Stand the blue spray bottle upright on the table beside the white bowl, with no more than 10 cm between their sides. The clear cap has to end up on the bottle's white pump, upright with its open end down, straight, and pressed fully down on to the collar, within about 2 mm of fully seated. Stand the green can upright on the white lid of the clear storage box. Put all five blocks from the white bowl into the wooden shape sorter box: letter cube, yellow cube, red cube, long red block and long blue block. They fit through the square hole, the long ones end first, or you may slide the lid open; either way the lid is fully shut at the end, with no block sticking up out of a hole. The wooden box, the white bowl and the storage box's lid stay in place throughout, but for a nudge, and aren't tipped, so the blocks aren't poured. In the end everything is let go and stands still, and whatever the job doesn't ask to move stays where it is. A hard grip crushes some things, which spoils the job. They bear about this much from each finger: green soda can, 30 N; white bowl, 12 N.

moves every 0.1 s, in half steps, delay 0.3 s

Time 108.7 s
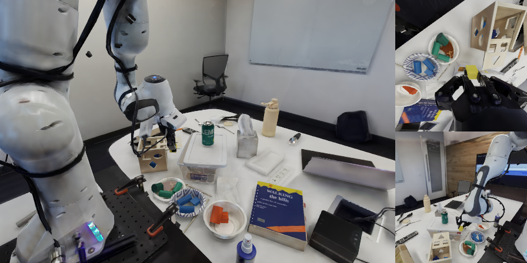C526 R471613440507595529489471595031e450460372

R452504579504498507490
R450508580504500507490
R446512587502500508490
R453512576503500505490
R449514581503500505490
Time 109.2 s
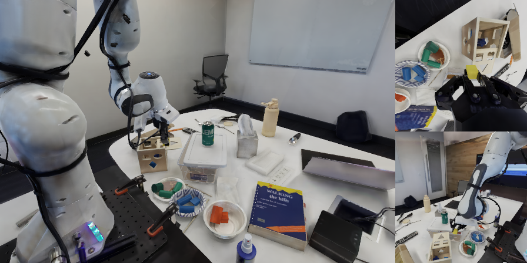C526 R461612451503595531487470594031e444461376

R447514582501500506490
R445514586501498506490
R453514576501500506490
R457514571503500505490
R463518562
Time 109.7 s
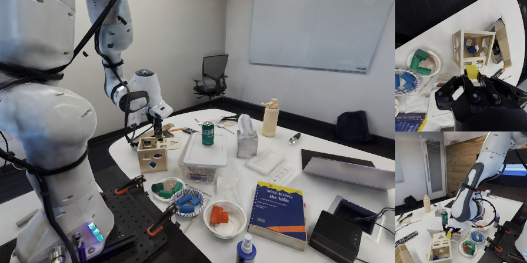C526 R451611462500595532486468594031e438462381

R469518557502500503490
R473518552
R477518547500500504490
R481518542
R484518538
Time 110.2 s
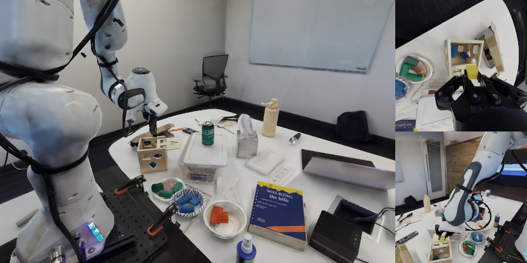C526 R444611471497594533485467593030e433464385

R486518534
R485518533501500502490
R483518534
R487518529
R491518527
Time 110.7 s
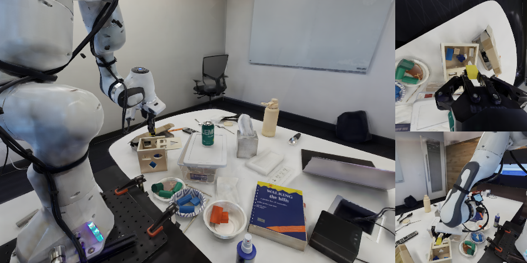C526 R441610475495594533485467593030e431465387

R495518522
R498518520
R497518518
R497518518
R498516515
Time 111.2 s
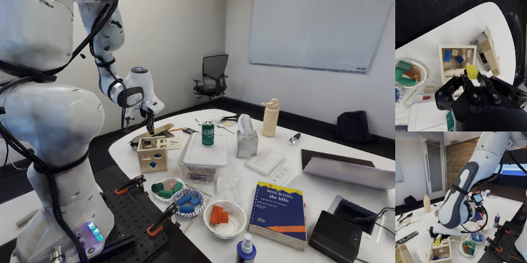C526 R439610477495594533485466593030e430466388

R498514513
R500508507
hold
hold
R502494499
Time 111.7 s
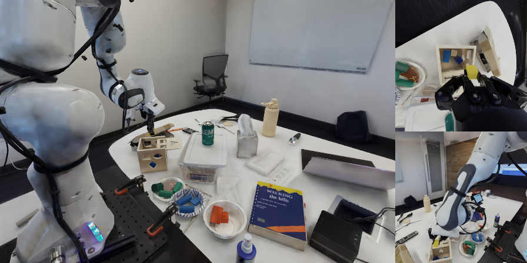C526 R438613479494594533485467593030e430467390

R501494497
R501494497
R501494497
R501494497
R501494497
R500496496
R500496496
R476510487
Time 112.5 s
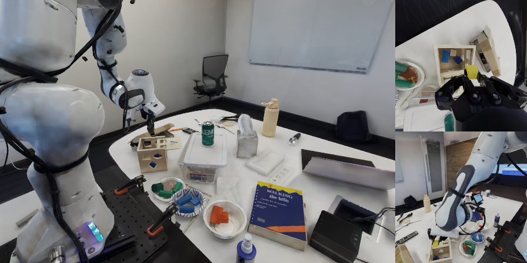C526 R438613480495594533485466593030e430468391

R451526481
R433536475
R442562482
R462582488
R483590496
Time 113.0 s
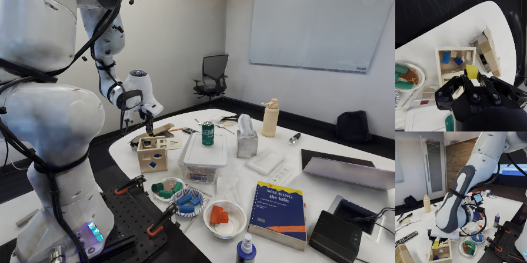C526 R436614479495594534485466593030e430469391

R498576501
R505566511
R502556518
R498550520
R495546519
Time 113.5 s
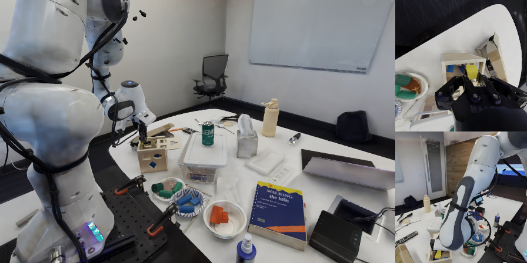C526 R429625474496594533485467593030e431474397

R495544519
R494540518504496502490
R496536517504496502490
R496536517502496503490
R496534517502496503490
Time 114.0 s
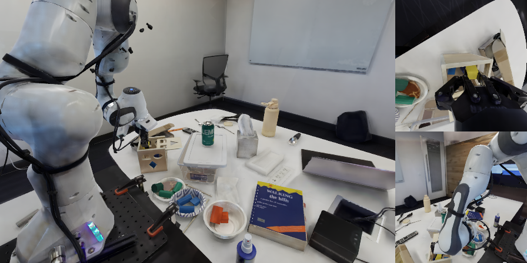C526 R430631475497595532487467594030e434480401

R496528517502496503490
R496522517502496503490
R495518515502494503490
R495514515502494503490
R495514515502494503490
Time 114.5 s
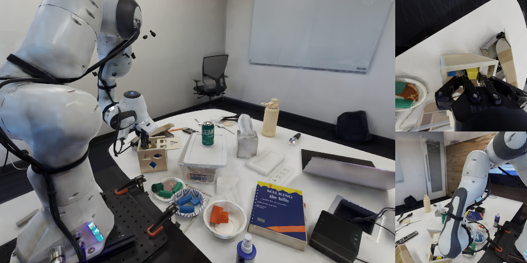C526 R430634475497595533487467594030e436483403

R494514513502496503490
R496512512
R498510508
R499506506
hold
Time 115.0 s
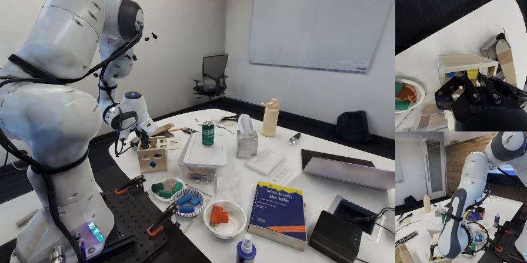C526 R430636476496594533486467593030e437484404

hold
R499496498
R501496497
R501496497
R501498497
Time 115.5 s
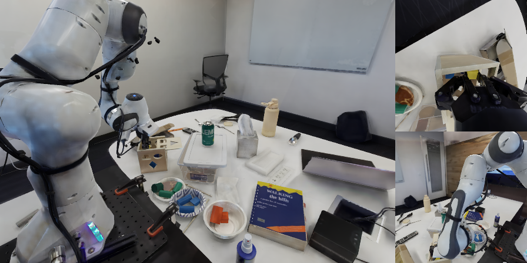C526 R429637477495594533486466593030e438486405

R501498497
R501498497
R501498497
R501498497
R501498497500500500514
R501498497500500500508
R501498497500500500508
R501498497
R500498496
R500498496
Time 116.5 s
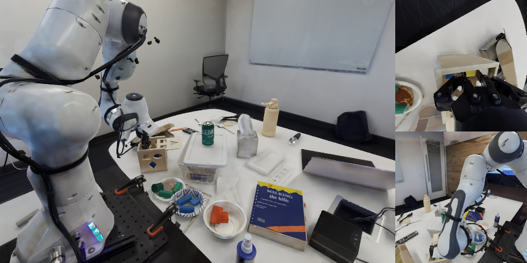C526 R429637477495594533486466593037e438486405

R500498496
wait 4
R501452497
R500406500
R504366495
R504340488
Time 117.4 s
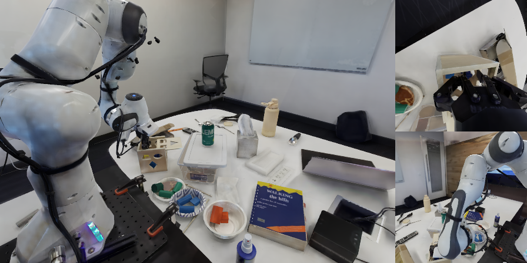C526 R429637477495594534485466593038e438485404

R520364464496504505510
R533398442495508508510
R547434427494508509507
R560468421492508510500
R563486424492506510500
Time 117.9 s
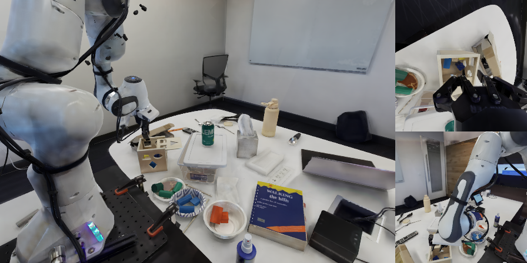C526 R432617476495594535483465592045e432470393

R561494427493506511500
R539496453496504509500
R538494455497502511500
R538494455497502511500
R548492447497504511500
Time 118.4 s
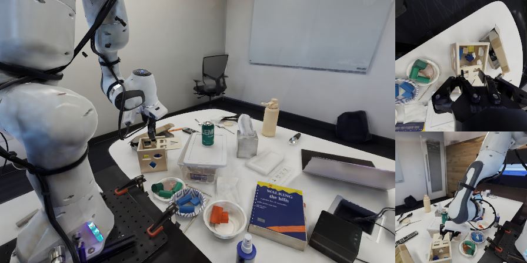C526 R445612462494595531489469594048e438462381

R535490462498504508500
R540490462499504510500
R539490460499504510500
R548490452497504511500
R537490465499504510500
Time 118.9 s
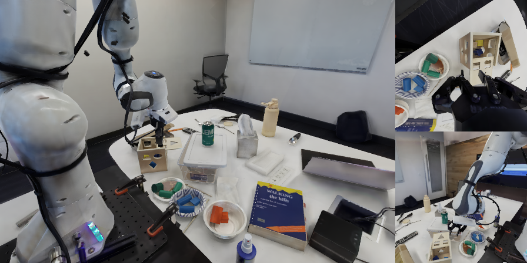C526 R455613451491596528492471595048e444460376

R541490463499504510500
R546490460499504510500
R555490452499504510500
R544490468501504509500
R547488466501504509500
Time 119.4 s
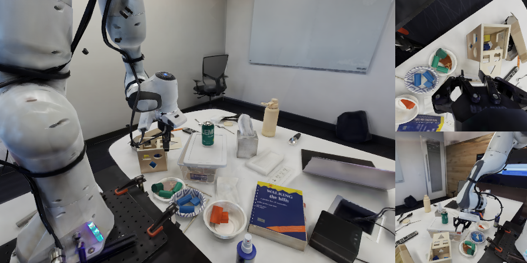C526 R463613442488596525494474596048e446459371

R550490462501504509500
R559490454499504510500
R548490468500502507500
R552490466500502507500
R554490462500502507500
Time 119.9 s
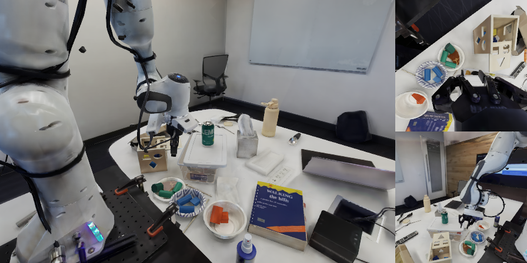C526 R473614430485596523498476597048e448457366

R561492453498502508500
R550490467500500507500
R555492464500500507500
R560492463500502507500
R570492457500502507500
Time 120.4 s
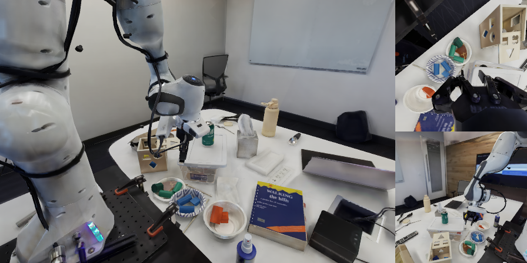C526 R482614421483596522501478598048e450457363

R559490473501502506500
R562494471501502506500
R566496469501502506500
R575500461500502507500
R563502473501500506500
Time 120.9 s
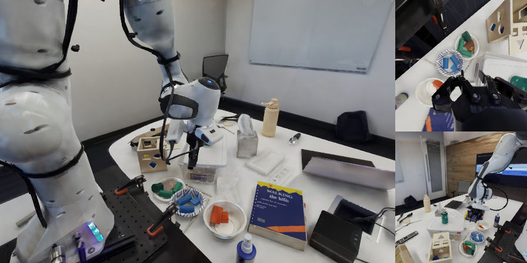C526 R492614409480596519504481598048e453457359

R568508470501500506500
R572516468500500507500
R581522460500500507500
R568522473501500506500
R571526470
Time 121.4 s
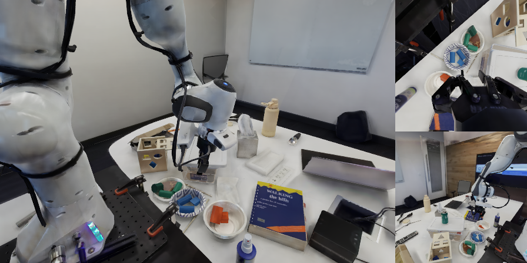C526 R501614399478596518506483598048e456457356

R573530467500500504500
R583534459
R571528470
R573532467500498504500
R574538464
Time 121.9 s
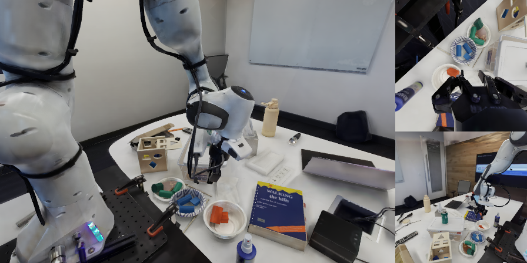C526 R510617390476596518508484598048e462460354

R579540461500498504500
R570536469
R566536474
R560534480
R555532483
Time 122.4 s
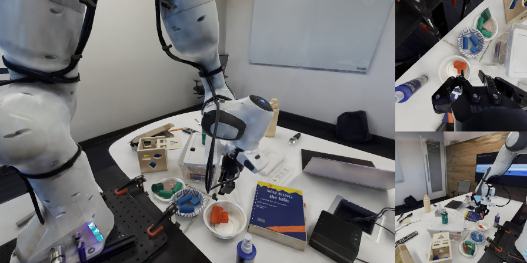C526 R519621381475595517509485598048e469464353

R552528485
R547526488
R543522490
R541520494
R539518495
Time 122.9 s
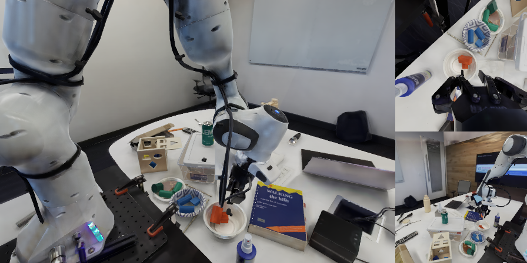C526 R525626375475595517509485598048e475468352

R538518493
R538518493
R533516496
R529512501
R525510503
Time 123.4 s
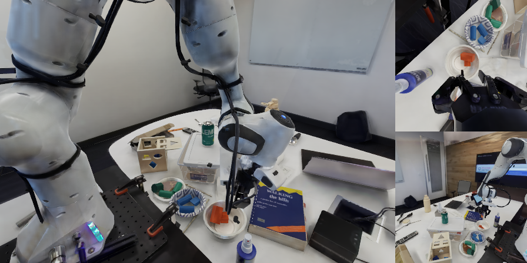C526 R529628373475595517509485598048e477470352

R524508504
R524508504
R524508504
R521508504
R515508505
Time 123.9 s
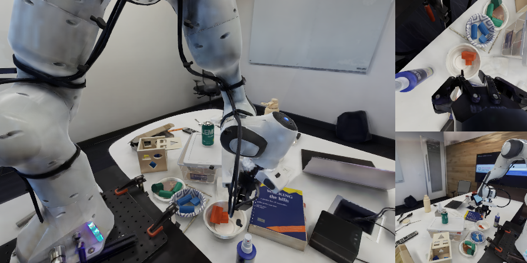C526 R530629372474595517509484598048e479471351

R507506503
R502502503
hold
R497496502
R497496502
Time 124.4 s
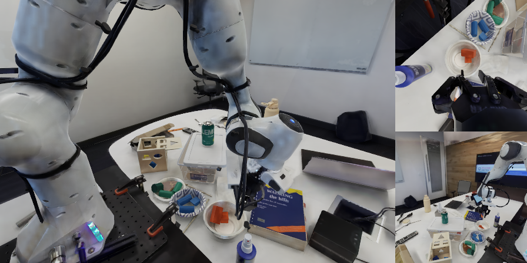C526 R533630372474595518508484598048e480473352

R497496499
R497496499
R497496499
R497496499
R497496499
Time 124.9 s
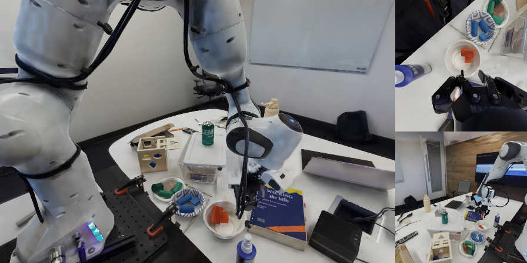C526 R533630373474595517508484598048e481473352

R497496499
R484522508498500501500
R469546514494496501500
R466556516494496501500
R466576521492496498500
R470586521492496498500
R480572517493498497500
R485568514
R494562513
R498558513
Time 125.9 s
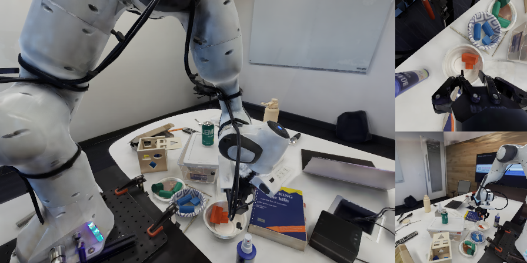C526 R526638375471595513504488599048e483477356

R503546512501506497500
R506544513502506496500
R507540515502506496500
R507538515502506496500
R505538516502506496500
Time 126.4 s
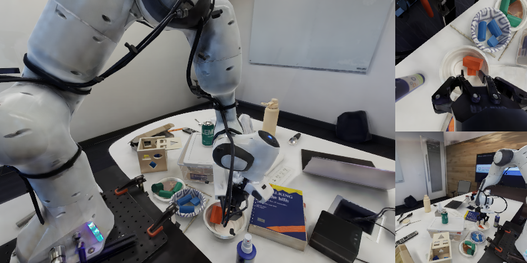C526 R522646375471595510502490599048e486482359

R507538515503506498500
R505538516503506498500
R507538515505506497500
R508532514504506495500
R508526514504506495500
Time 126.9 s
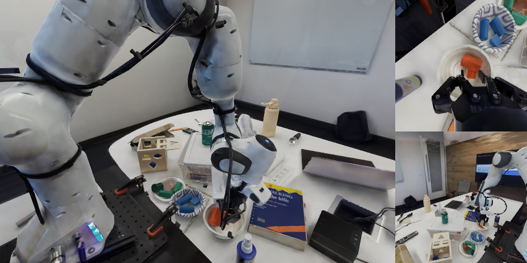C526 R521650376471595510502491600048e488485360

R509520511505506497500
R510516513505506497500
R512516512505506497500
R509516511505506497500
R508514509
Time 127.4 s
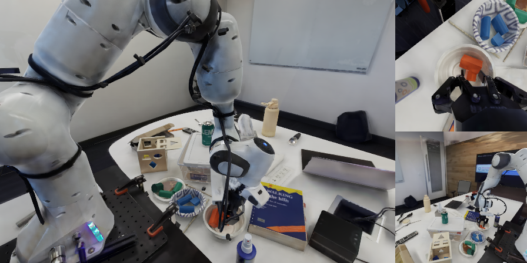C526 R521653376471595509502491600048e489487360

R505512504
R504506502
hold
hold
hold
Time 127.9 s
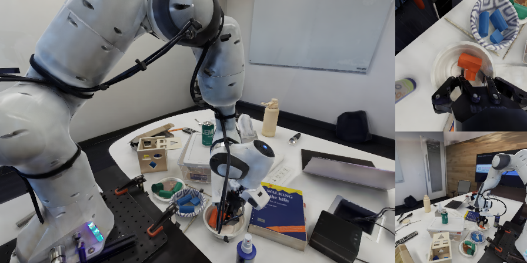C526 R522655378473595512505489599048e491489359

hold
R497496499
R497496499
R497498499
R497498499
R497498499
R497498499
R497498499498500501460
R497498499498500501460
R497498499498500501460
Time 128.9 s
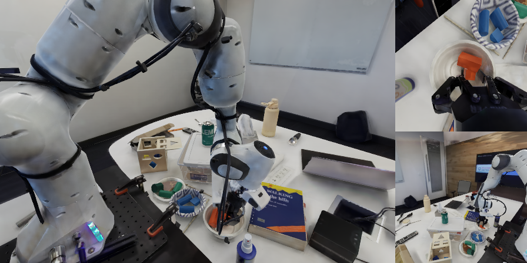C526 R522655378473595513505488599048e491489359

R499498498498500501465
R498498497498500501470
R498498497498500501470
R498498497498500501470
R498498497
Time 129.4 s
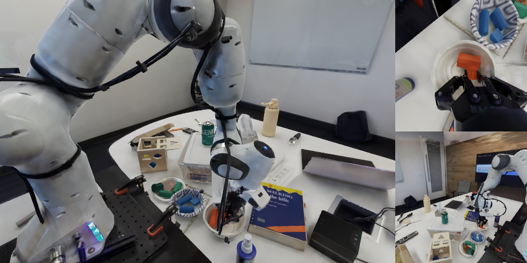C526 R522655378473595513505488599030e491489359

R498498497
R498498497
R497498499
R506476494
R515454491
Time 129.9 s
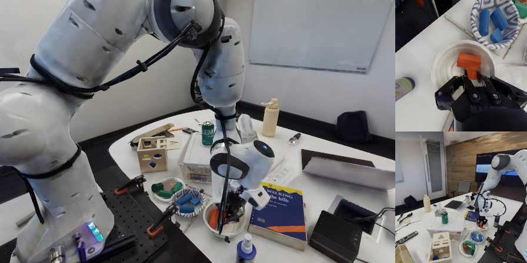C526 R522655378473596512504489599030e491489359

R525434487
R529422487
R521408492
R510398496
R487380510
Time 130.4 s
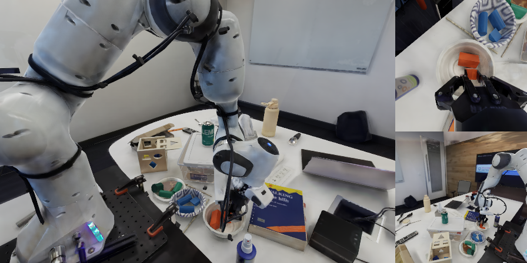C526 R525650377472595512505489599030e489486359

R471364522496496498490
R449362543492494495490
R431366556491492494490
R422398564489492493490
R418426562489492493490
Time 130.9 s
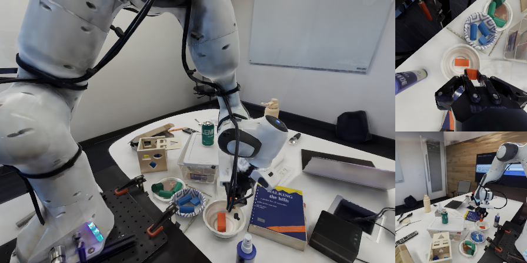C526 R527635378472595513506488599030e481475357

R424450556488494491490
R450472533490494492490
R457484533491494489490
R461492540491494489490
R452494553490494487490
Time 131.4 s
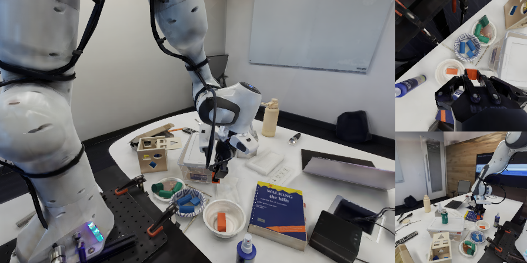C526 R512616392474596507502494600030e462461359

R466494544493494488490
R461494552493494488490
R461494555492494486490
R453494562492494486490
R466494551494494487490
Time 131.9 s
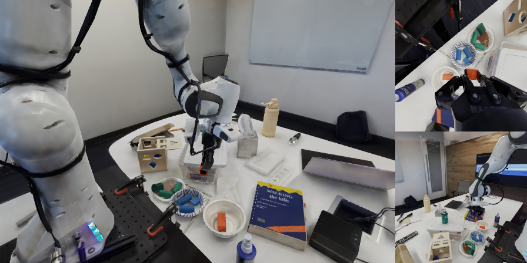C526 R502615400476597500499499600030e456459362

R462494556494494487490
R460494557494492487490
R454494566493492488490
R465494554495494489490
R463494558495494489490
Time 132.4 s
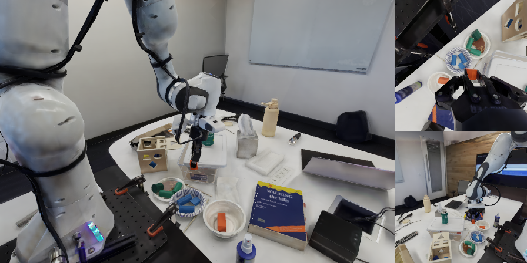C526 R493614409480598494497505600030e451458366

R463494562495494489490
R457494571493492488490
R468494562495494491490
R464496567495492491490
R462498568492492491490
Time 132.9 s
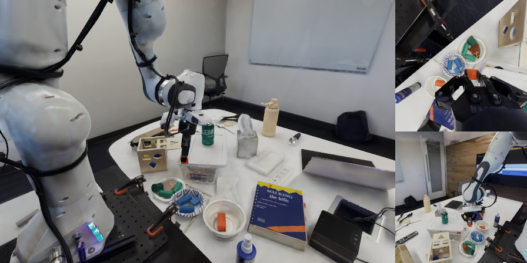C526 R483614419485598489495511599030e447458369

R456500574489492490490
R466502563491494494490
R462506568491494494490
R461510571490494492490
R457510578488492491490
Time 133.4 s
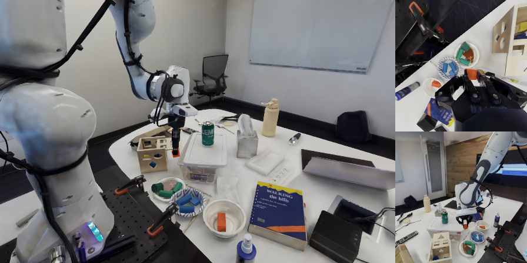C526 R473612429490598484492515599030e442458372

R466512568491494494490
R462512572491492494490
R461512573490492492490
R454510582490492492490
R465510569491494494490
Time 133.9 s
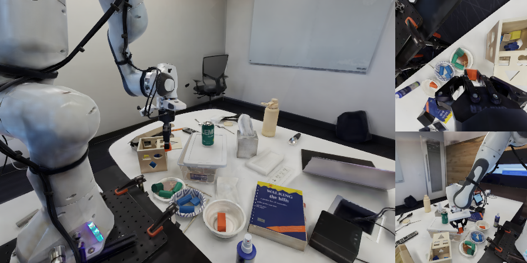C526 R463611439494598479490520597030e439460378

R461512573491494494490
R459512574490494492490
R455512579490492492490
R463514570491492494490
R467514565491494494490
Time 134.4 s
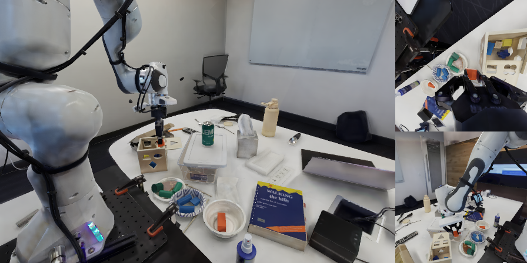C526 R454611448497597474489526596030e436463383

R476516560493494493490
R481514556494494494490
R482514551494494494490
R483514545495496496490
R487514541495496496490
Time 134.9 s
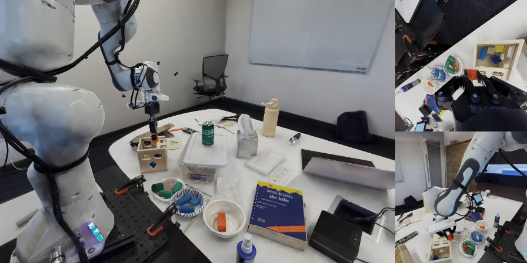C526 R445610457501595469487530594030e433467389

R490514537498496497490
R491512536498496497490
R490512534498496497490
R490512534498496497490
R494512529498496497490
